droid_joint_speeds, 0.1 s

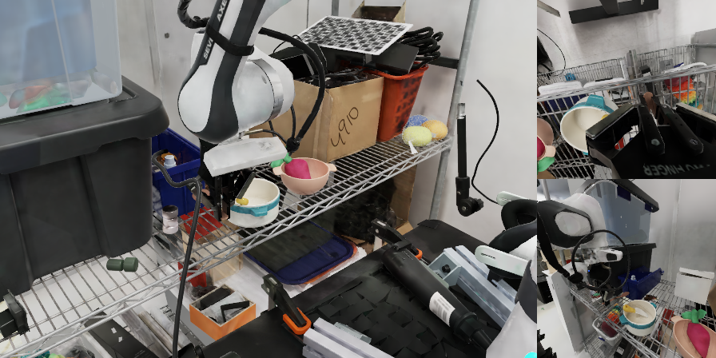R joints 15 30 -4 -126 1 160 15, 553 110 85, 6 0 -100, 9 100 1, 14. Camera -100 467 555, 72 -51 -47, -58 -81 0

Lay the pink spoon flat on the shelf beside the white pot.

[-0.04, 0.33, 0.03, 0.21, 0.01, 0.12, -0.01, 1.00]
